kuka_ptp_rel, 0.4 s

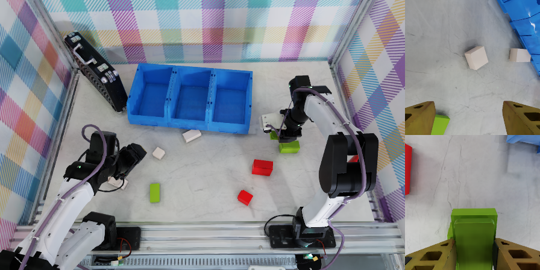R joints 1 97 73 -60 -11 -92, 323 -266 99, 9 19 -98, 99 5 10, 31. L joints -12 49 33 -37 12 -55, 226 219 114, 51 -32 -80, 46 -68 57, 58. Camera -165 -12 950, 50 1 -87, -1 -100 -2

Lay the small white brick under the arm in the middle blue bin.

R: PTP_REL {A1 -1.33, A2 1.96, A3 -2.32, A4 3.96, A5 5.47, A6 0.04}
R: GRIP(0.0)
L: PTP_REL {A1 -1.31, A2 4.53, A3 1.14, A4 -4.39, A5 -14.06, A6 -6.52}
L: GRIP(57.0)
